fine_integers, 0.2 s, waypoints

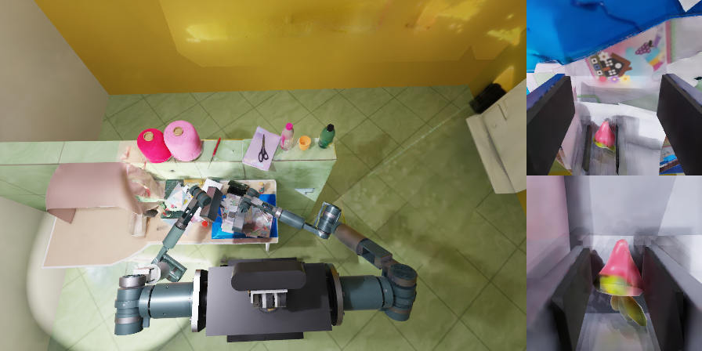R 356 128 28, 5 18 -98, 97 -24 0, 27. L 391 214 66, -6 -24 -97, 97 -24 0, 45. Camera 23 12 1379, 39 -2 -92, -4 -100 0
35586,12833,2799,-23756,-18578,-2284,2721,39108,21378,6626,23436,18256,-3012,4548

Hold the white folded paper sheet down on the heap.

35565,12768,2302,-23733,-18602,-2250,2588,39097,21371,6626,23425,18277,-3016,4536
